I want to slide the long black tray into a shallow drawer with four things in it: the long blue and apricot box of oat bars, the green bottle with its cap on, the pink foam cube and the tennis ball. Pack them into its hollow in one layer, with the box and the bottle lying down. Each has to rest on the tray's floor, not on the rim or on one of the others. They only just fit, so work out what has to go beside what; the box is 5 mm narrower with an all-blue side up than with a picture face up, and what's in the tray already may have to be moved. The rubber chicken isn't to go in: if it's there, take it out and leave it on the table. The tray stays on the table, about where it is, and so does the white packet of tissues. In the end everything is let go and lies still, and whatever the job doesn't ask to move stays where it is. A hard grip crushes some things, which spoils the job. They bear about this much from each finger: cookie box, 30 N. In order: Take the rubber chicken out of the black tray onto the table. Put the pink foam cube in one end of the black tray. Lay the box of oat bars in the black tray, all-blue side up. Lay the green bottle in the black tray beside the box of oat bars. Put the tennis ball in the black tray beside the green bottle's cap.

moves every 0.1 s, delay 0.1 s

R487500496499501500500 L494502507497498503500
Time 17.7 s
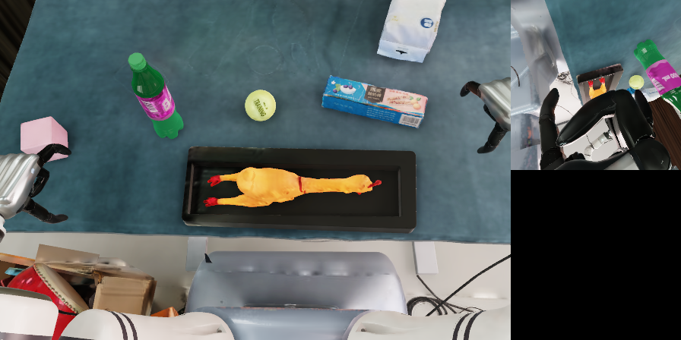C564 R589685362460591513486480597105e613594284 L402669330564574521504469595104e379582265

R474499492497501499500 L487504515494496506500
R454497488496502500500 L479504526491493510500
R443496485495503500500 L475506531488491512500
R433496482494504502500 L475506533487491513500
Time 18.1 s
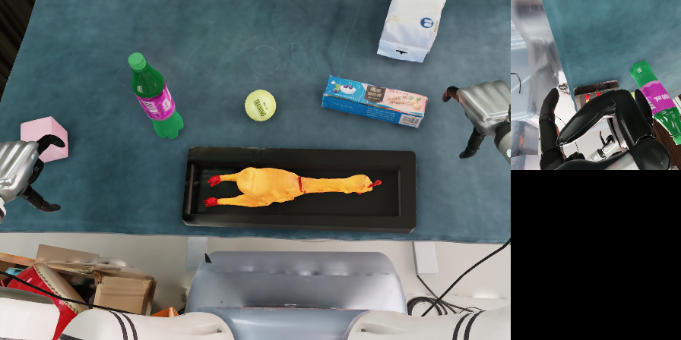C564 R571684357463593508488487598105e609596289 L393672340548586516498483599104e382577272

R433496482494504501500 L474507533487492515500
R433496481493504501500 L477507532487492516500
R433497481493504501500 L479507531487493516500
R433496481494503500500 L482507528487494515500
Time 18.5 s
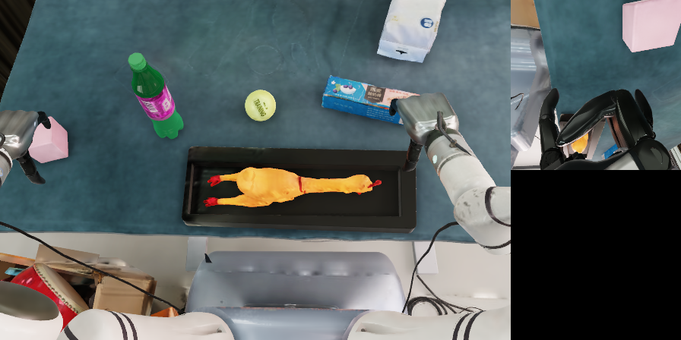C564 R547683352464593502493495600105e598603299 L384674352525597504492498600104e388572285

R433497481494503500500 L482507525487495517500
R434496481494503500495 L486507524487496517500
R435497481494503499495 L487507523488497517500
R439497483495504499500 L488506520489498516500
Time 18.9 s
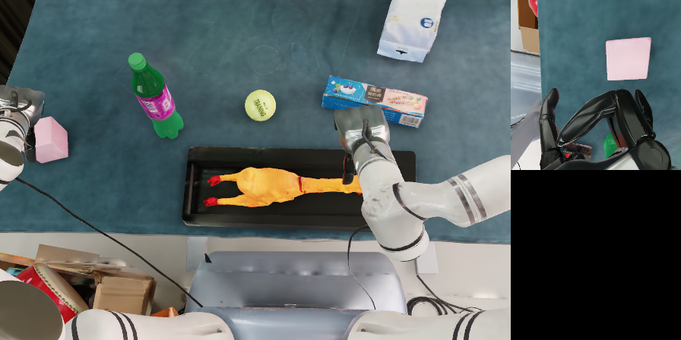C564 R517682344466594495498505600103e571613308 L375677364494599485485514598104e402572303

R442497483495503499500 L489506518490498515500
R457498487496502499500 L493505514492499511500
R470499491497502500500 L496505510494500507500
R488500496e482493502 L497503504497500503500
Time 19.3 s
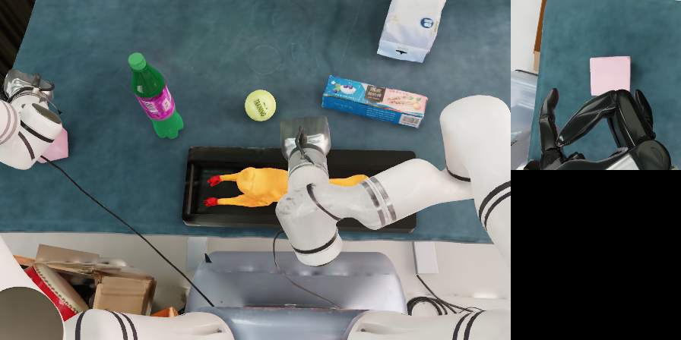C564 R501682341466594491501509600103e555616310 L372678369479595476482520596104e411575312

R496500499e493492504
R501500501
R500500500
hold
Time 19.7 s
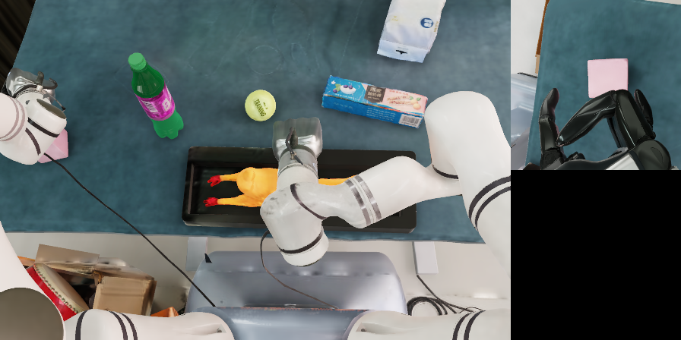C564 R500681340466594491501510600103e551616310 L372679369479595475482521596104e413576313

hold
R497510499
R494520498
R490527495
R489528495e484502496
R491524496e484497498
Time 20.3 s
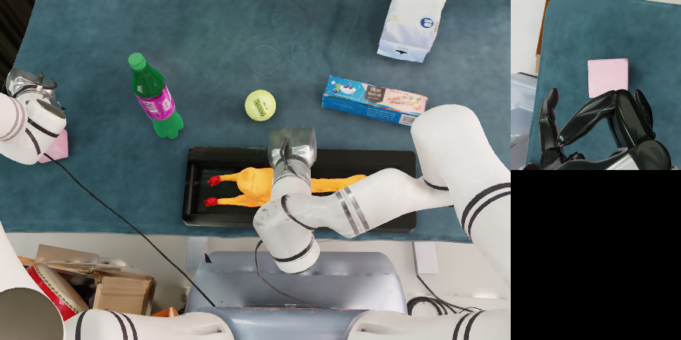C564 R496692339465593491502510599103e547618308 L372679369479595475482521596104e413576313

R494519498
R497510499500499500460
R498503499500499500460
R499500500500500500460
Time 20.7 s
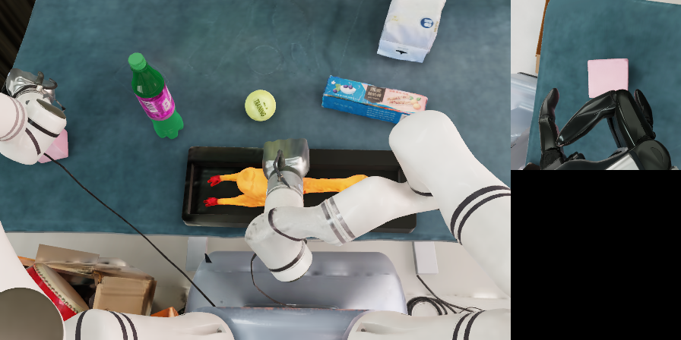C564 R495696339466594491501510600060e544618307 L372679369479595475482521596104e413576313

R500500500500500500460
R500500500500500500460
R500500500500500500460
R500500500500500500460
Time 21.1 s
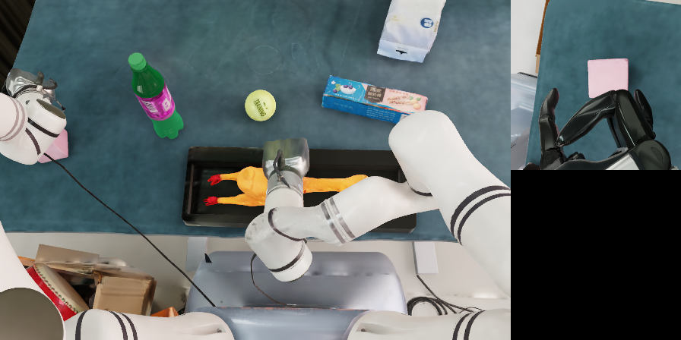C564 R495696339466594491501510600060e544618308 L372679369479595475482521596104e413576313

R500488500
R501477500
R501471502e498476513
R502471502e497473513
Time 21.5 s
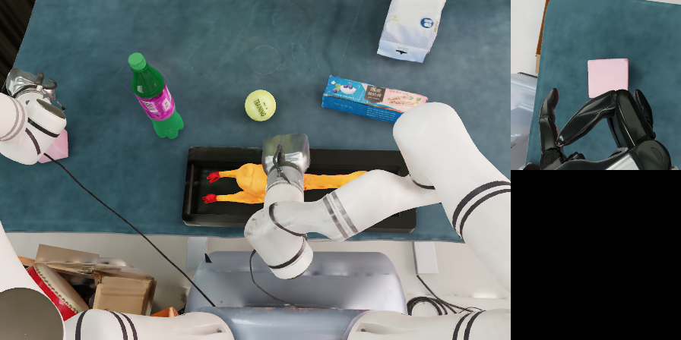C564 R496689338466593490501511599060e544615309 L372679369479595475482521596104e413576313

R501482502
R500494501
hold
hold
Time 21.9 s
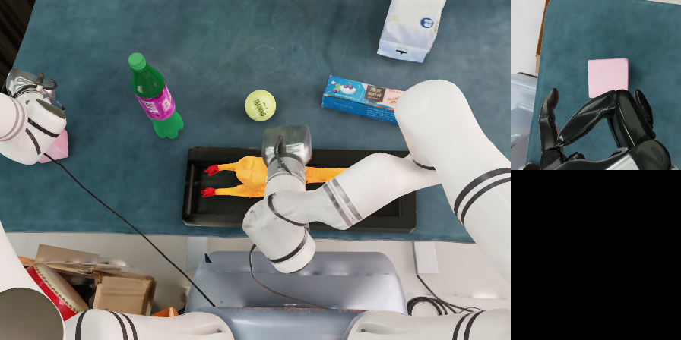C564 R496685339466594491501510599060e545610312 L372679369479595475482521596104e413576313

hold
R515499502
R530499504
R527500504
R525500503
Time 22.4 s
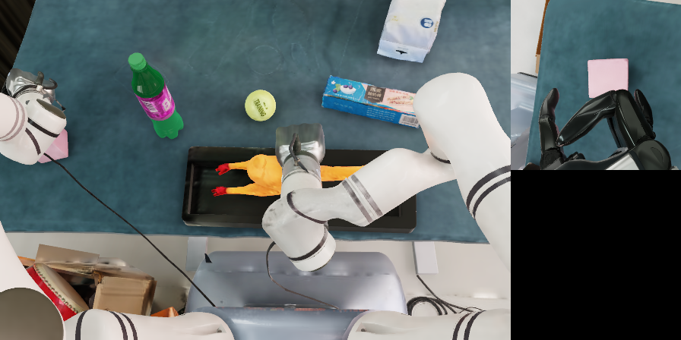C564 R504684339467594491501510599060e551608313 L372679369479595475482521596104e413576313

R530500503
R538501504e531489506
R524501502e519491504
R524501503
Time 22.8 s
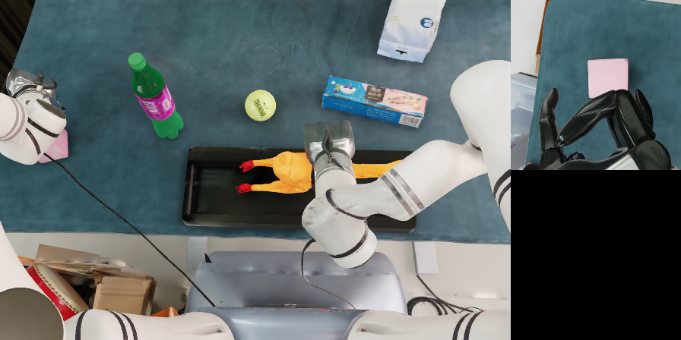C564 R516684340467594491501510600060e562606315 L372679369479595475482521596104e413576313

R530500503
R539501504
R524501502
R524501501
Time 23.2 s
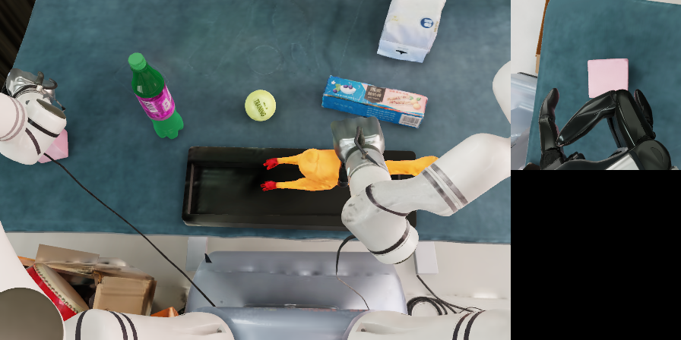C564 R528684341467594491501510600060e572602314 L372679369479595475482521596104e413576313

R529500502
R539501503499502499490
R524501502
R524500502
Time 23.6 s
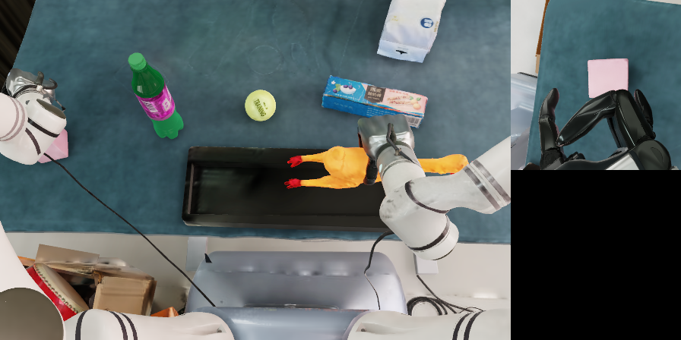C564 R539684342467594491502510599060e582598312 L372679369479595475482521596104e413576313

R529500502
R539501503
R524501501
R524501501
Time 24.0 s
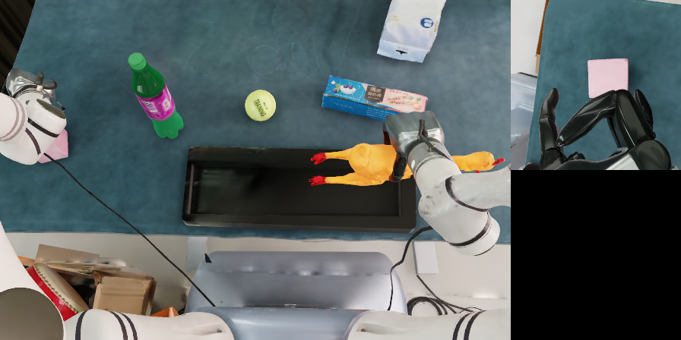C564 R551684343466594491502510599060e593591307 L372679369479595475482521596104e413576313

R529500502
R540501503
R525501502
R526501502
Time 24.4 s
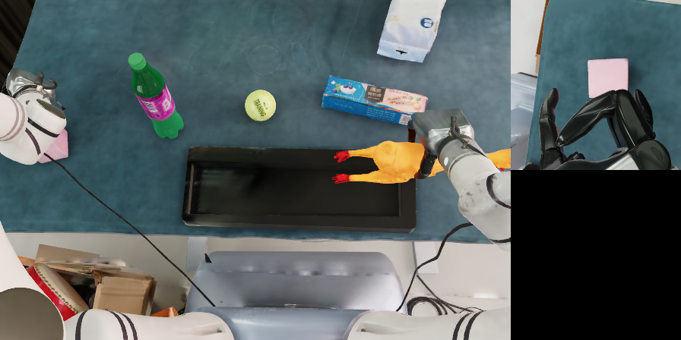C564 R562684343467594491502510599060e600586302 L372679369479595475482521596104e413576313

R530500502
R541501503
R526501501
R526501502
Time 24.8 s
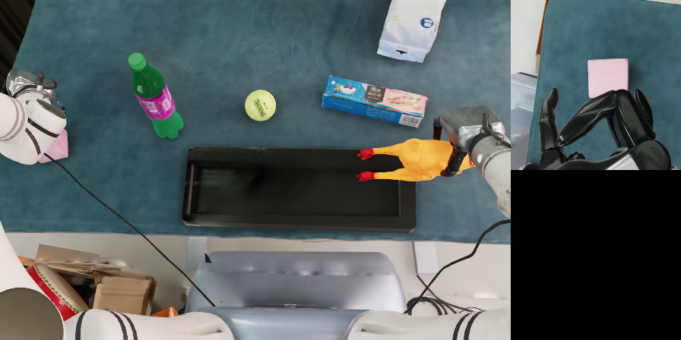C564 R574684344466594491502510599060e606581295 L372679369479595475482521596104e413576313

R531501503
R541501503
R526501501
R526501501500501500490
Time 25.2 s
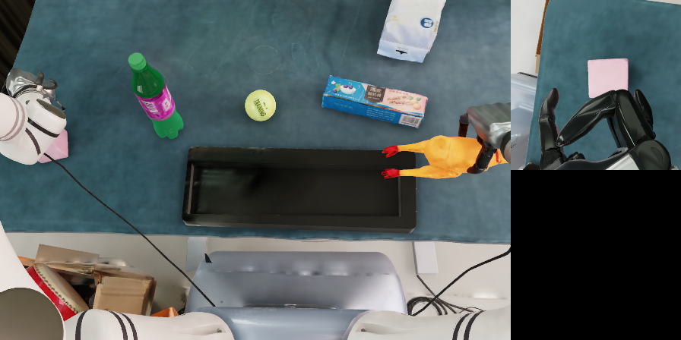C564 R586684345465593491502510599060e611577289 L372679369479595475482521596104e413576313

R531500502
R542500503
R525500502
R525502501
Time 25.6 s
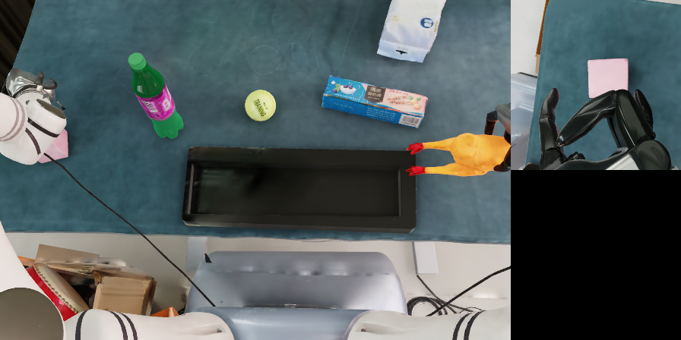C564 R597684345465593492502510599060e614575283 L372679369479595475482521596104e413576313

R530503503
R541503503
R525502501
R514511500
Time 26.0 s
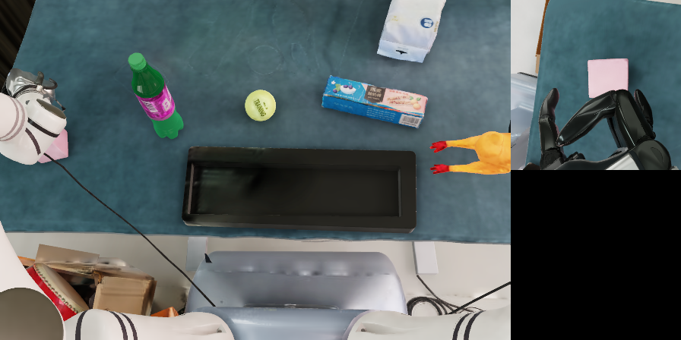C564 R608685346465593492503510599060e615578280 L372679369479595475482521596104e413576313

R507519501
R508521499
R506516499
R505511499
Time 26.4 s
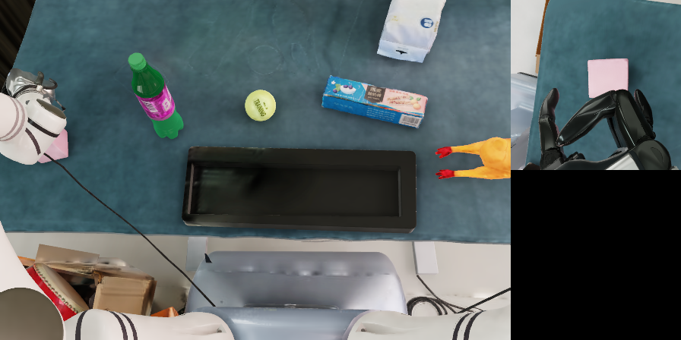C564 R610692346465593492502510599060e616583279 L372679369479595475482521596104e413576313

R503509499
R502509499
R501509499
R501508499
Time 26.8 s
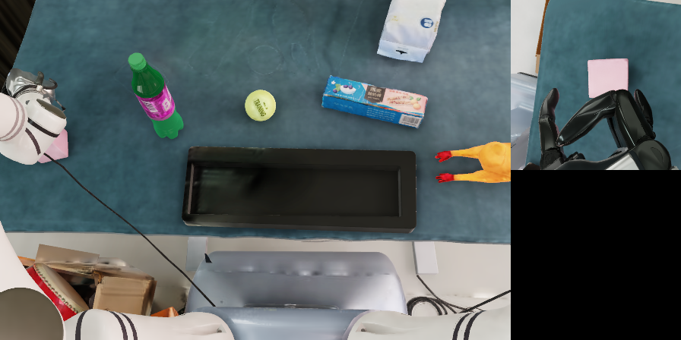C564 R611695346465593491502510599059e616586280 L372679369479595475482521596104e413576313

R502507500
R502507500
R502506499
R501504498
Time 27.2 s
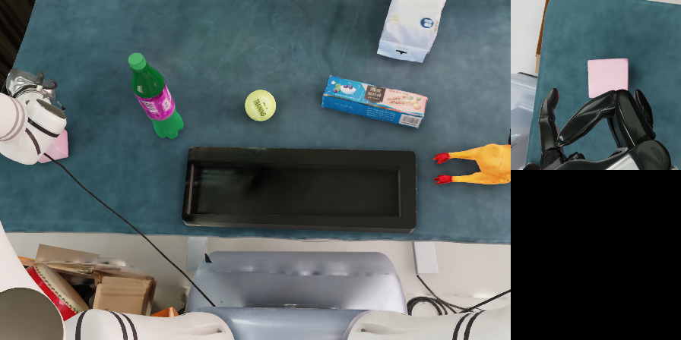C564 R611697346465593491502510599059e616588280 L372679369479595475482521596104e413576313

R502502499
R502501499500501499540
R502501499500501499540
R500501499499500501530
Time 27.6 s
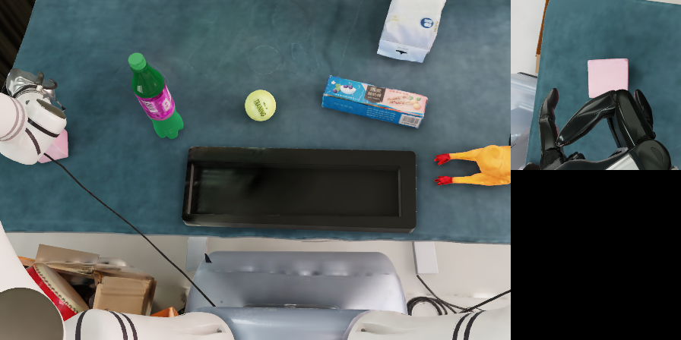C564 R611697346465593492503510599087e616588280 L372679369479595475482521596104e413576313

R500501499499500500507
hold
hold
hold
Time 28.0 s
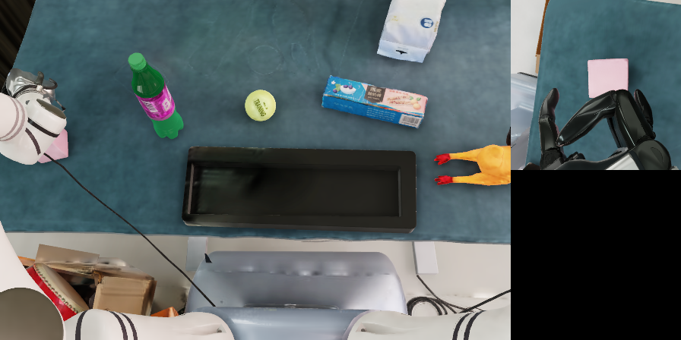C564 R611698346466594491503510599089e616586280 L372679369479595475482521596104e414578313

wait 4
R501485502 L499509508
R503471504501500500500 L497518516
R494468511504502501500 L496526507
R482473513505503501500 L494529497
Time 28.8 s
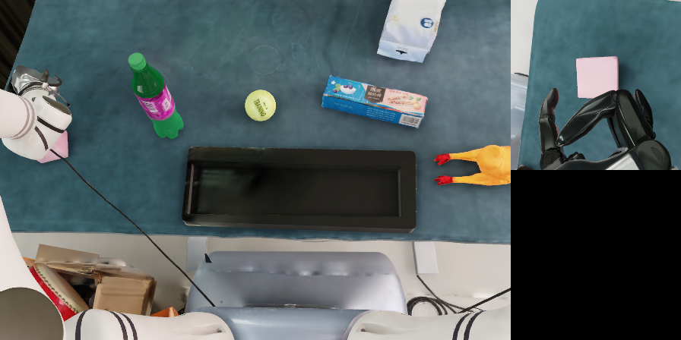C564 R610688348466594494505508600089e615581281 L371686374479595476482520596104e414584314

R479477513504502502500 L494525495
R477481514505503502500 L496518496
R473484515506504501500 L497514497
R467485515506504502500 L498514496
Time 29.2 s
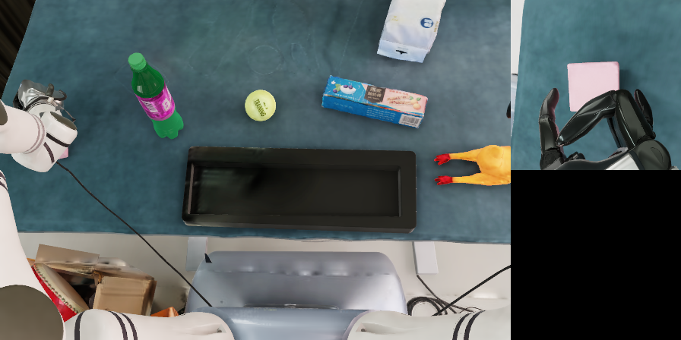C564 R602681354465594502509501600089e614578283 L369693372479595475482521596104e414591314

R480492509503503502500 L499509497
R479495510504503503500 L500503498
R474496514506504504500
R464495517507503505500
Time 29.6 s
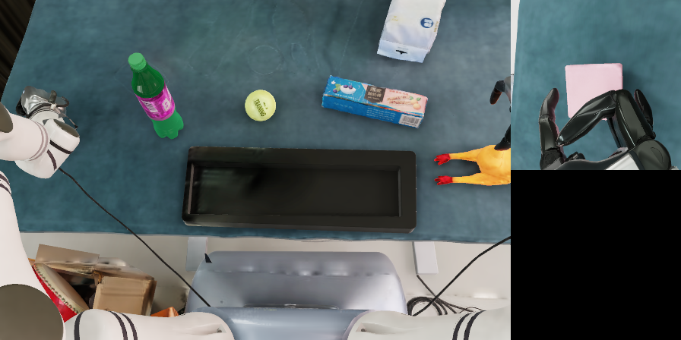C564 R593678359463592510514495599089e611580288 L369695371479595475482521596104e413593313

R479497510504502503500
R479499510504503501496 L499499501501499500460
R474500515505504500500 L499500500500499500460
R462499517506503501500 L499500500500499500460
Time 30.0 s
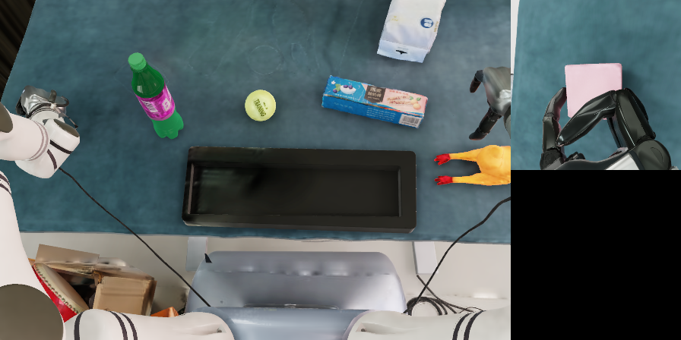C564 R583677364462591518518489598089e607587294 L369695372479595475481521596070e413593313

R478499511504503500500 L500501500500500500460
R480502511504503499500 L500500500500500500460
R476505515505504497500 L500500500500500500460
R464505517506504498500
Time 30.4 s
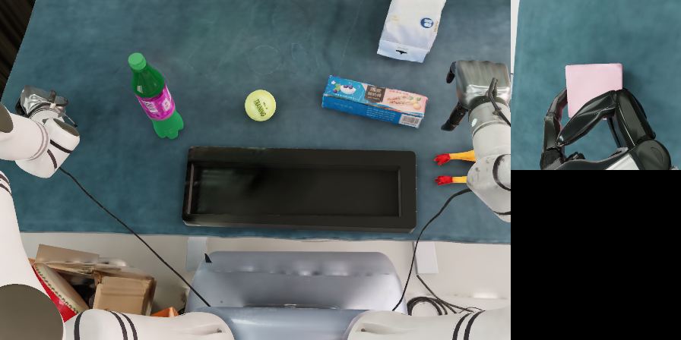C564 R571678371466590526522481596089e599597301 L369695372479595475481521596070e413593313

R479503510504503499500
R481507509503503500500
R481511512504504500500
R474511512504502501500
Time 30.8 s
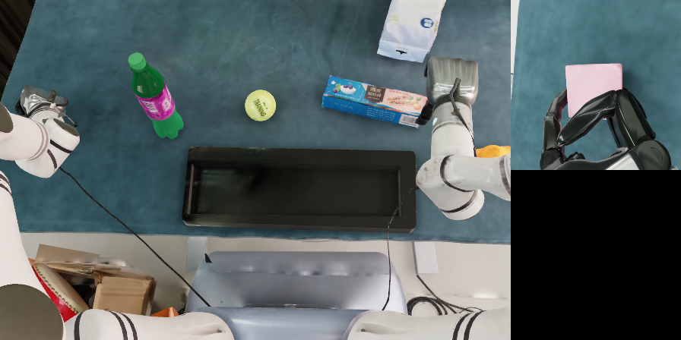C564 R564681375468589531526476594089e590605305 L369695372479595475481521596070e413593313

R481509510504502500500
R490504506503502500500
R491504504
R491504506502502500500
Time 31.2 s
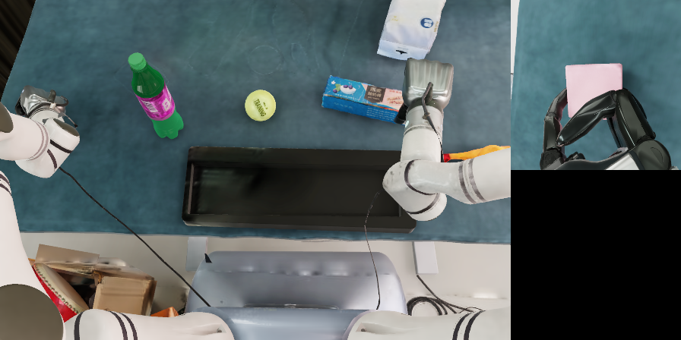C564 R559684378469588536528472592089e583611307 L369695372479595475481521596070e413593313

R489505505
R492504504502501500500
R494503503
R494503503
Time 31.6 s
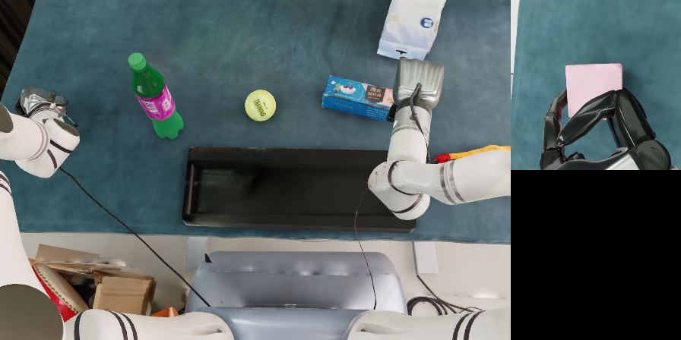C564 R555686380470588538529470591089e578614307 L369695372479595475481521596070e413593313

R495502503501501500500
R494502503
R494503502501501500500
R497502502
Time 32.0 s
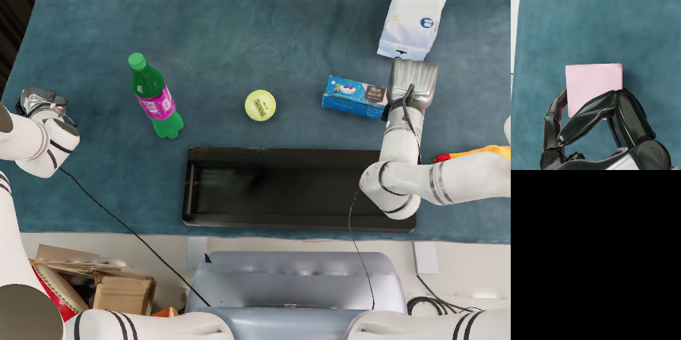C564 R553687381471587539530469590089e576616307 L369695372479595475481521596070e413593313

hold
hold
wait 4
L506490498
L513479496500501500490
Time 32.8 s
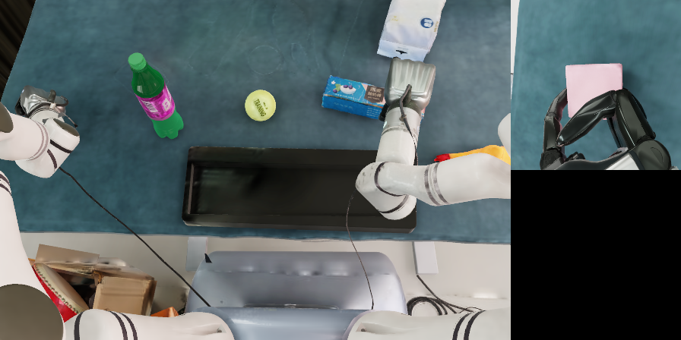C564 R553687382471587540530469590089e575616307 L371693370480595475481522596070e415590314

L533477494501503501490
L550482489501504501490
L562487486503505499490
L560483486506505499490
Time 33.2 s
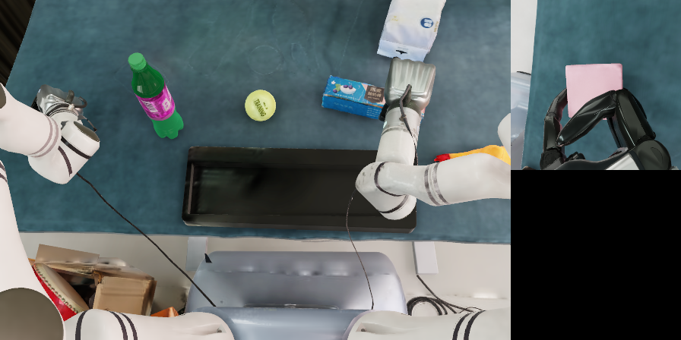C564 R553687382471587540530469590089e575617307 L388687364479595477485520597070e419584316

L559480488513505499490
L560478489518504498490
L562481487518505498490
L563482487517506498490
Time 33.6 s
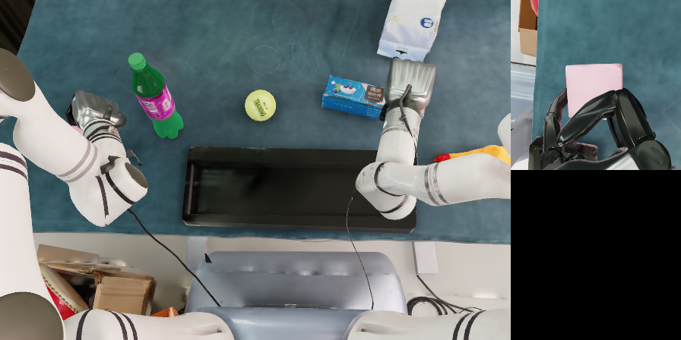C564 R553687382471587540530469590089e575617307 L416679356483598502492496600070e430589319

L563492484507506499490
L563499483498505501490
L564506481490505502490
L563510480486505503490
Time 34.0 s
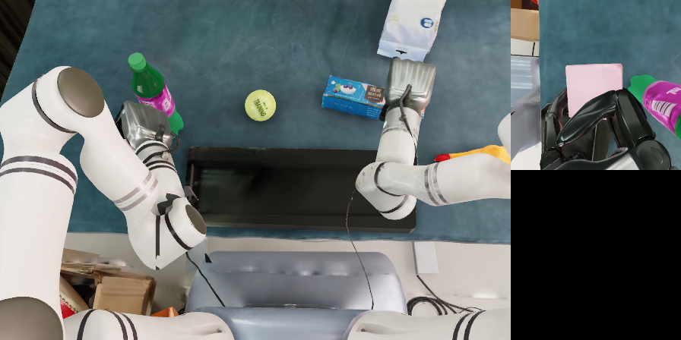C564 R553687382471587540530469590089e575617307 L438678349480598500499499600070e443596320

L560511482486505503490
L557512482487505503490
L543509486490504502490
L531507490493503501490
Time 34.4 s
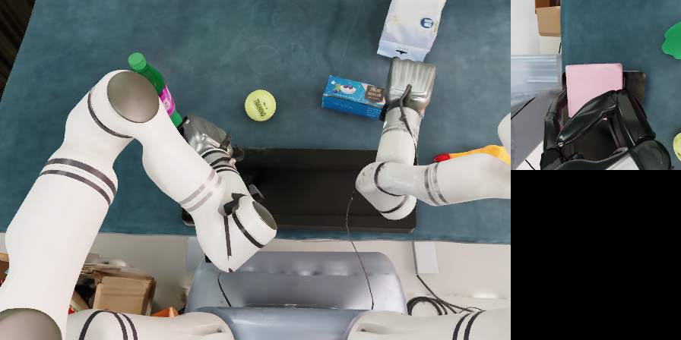C564 R553687382471587540530469590089e575617307 L459683341474595484506518598070e456597318

L515502496497501500490
L506501498
hold
hold
